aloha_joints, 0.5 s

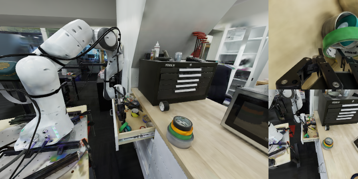R joints 15 47 4 -125 -61 143 -62, 403 63 -109, -5 -53 -85, -65 -63 43, 27. Camera 177 -538 457, 44 82 -36, 89 -46 3
[0.254, 0.829, 0.064, -2.180, -1.071, 2.499, -1.085, 0.32]

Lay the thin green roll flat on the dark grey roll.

[0.263, 0.864, 0.051, -2.145, -1.093, 2.502, -1.059, 0.32]
